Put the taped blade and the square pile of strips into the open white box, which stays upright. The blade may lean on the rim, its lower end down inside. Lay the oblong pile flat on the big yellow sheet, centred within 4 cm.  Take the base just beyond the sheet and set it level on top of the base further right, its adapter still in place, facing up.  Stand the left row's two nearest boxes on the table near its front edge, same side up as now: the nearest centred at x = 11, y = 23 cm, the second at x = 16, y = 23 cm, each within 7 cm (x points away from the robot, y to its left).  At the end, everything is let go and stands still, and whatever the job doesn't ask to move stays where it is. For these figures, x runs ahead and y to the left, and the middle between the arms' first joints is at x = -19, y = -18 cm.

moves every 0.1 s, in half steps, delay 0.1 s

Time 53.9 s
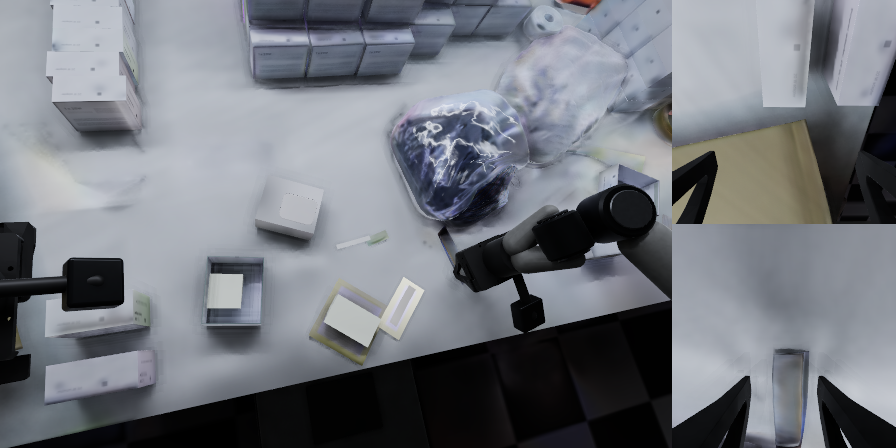C569 R588650281501600502409502459042e649578233 L440611256487599497519500402089e461523177

R497510495
R496510497e500496502
R496508497e500496502
R499510496
R498508500500502500460
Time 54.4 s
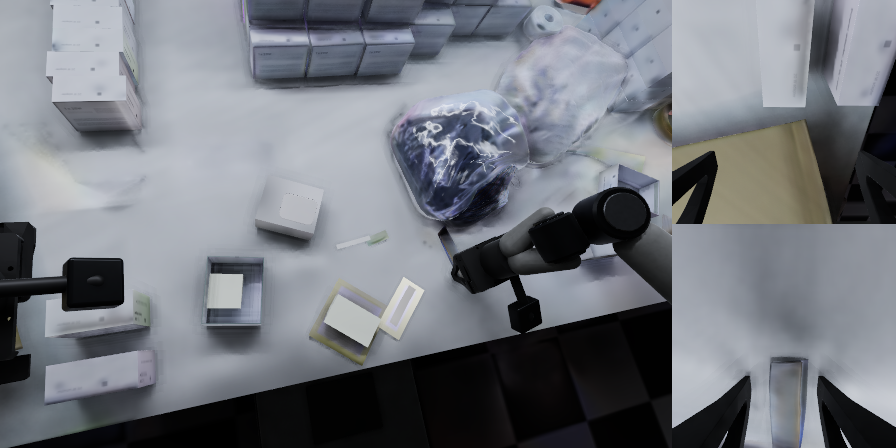C569 R588652280501600501409501459042e649578233 L440611256487599497519500402089e461523177

R500500500500500500460
R500500500500500500473
R498502498500500500476
R497502495500500502476
R497486495498500502476
R498470500
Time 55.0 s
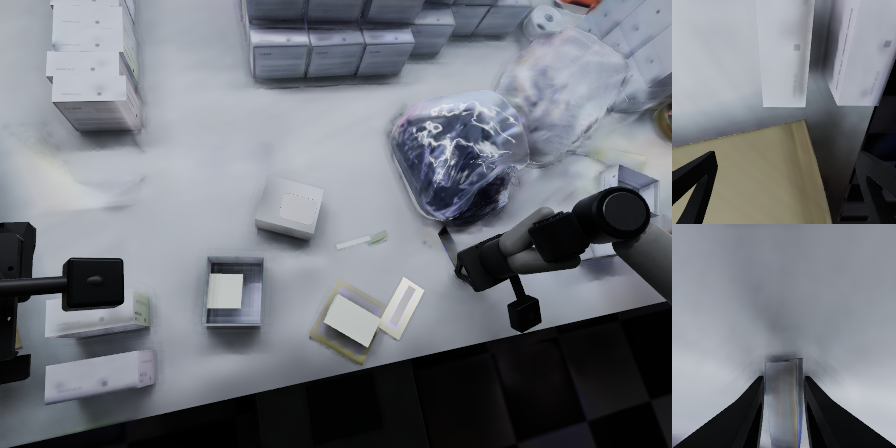C569 R588652281501600501409501459025e649577234 L440611256487599497519500402089e461523177

R500436500
R500404508
R500390508
R504392509
R504422503
